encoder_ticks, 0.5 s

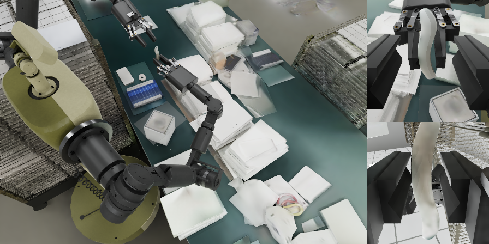R joints -52 79 65 -76 111 69 111, 456 32 472, -1 100 4, -100 -2 7, 21. L joints -59 91 106 -98 -69 -90 -49, 457 92 538, -1 -90 -43, -100 0 1, 40. Camera -12 -624 1235, 36 38 -85, 73 -69 0
1455,2943,2782,1182,3310,2832,3309,21,1374,3078,3256,935,1265,1023,1494,40

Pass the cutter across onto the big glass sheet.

1461,2942,2785,1190,3311,2836,3305,0,1423,3096,3195,896,1179,1065,1555,43
